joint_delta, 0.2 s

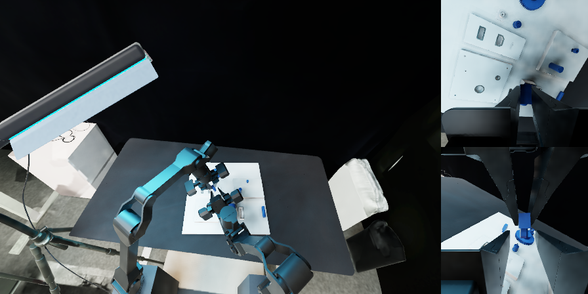R joints 39 93 24 60 16 -17, 344 -26 122, 90 39 -16, 43 -84 33, 29. L joints -31 115 106 -67 13 -59, 358 -11 140, 9 -32 -94, 43 -84 33, 9. Camera -44 -67 861, 66 4 -75, 7 -100 1

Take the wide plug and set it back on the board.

R500500500500500500499 L500500500500500500491
